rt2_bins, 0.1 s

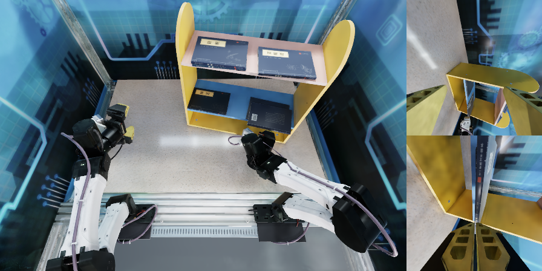R 290 -275 162, 81 -51 -29, 31 -6 95, 0. L 297 282 269, 91 -28 -30, 29 -9 95, 92. Camera -113 1 849, 50 0 -86, 0 -100 -1

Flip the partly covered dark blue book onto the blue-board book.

0 132 127 128 128 127 127 255 128 128 128 128 128 128 0
